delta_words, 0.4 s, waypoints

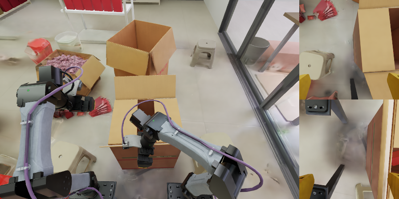R -45 655 236, -33 94 -13, -6 11 99, 93. L -312 500 388, 2 87 50, 100 -1 -2, 93. Camera 815, -1 77 64, 100 1 0

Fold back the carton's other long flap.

R right 2 down 29 near 43 tipaway 5 cw 2 tipright 1 open 1 L right 0
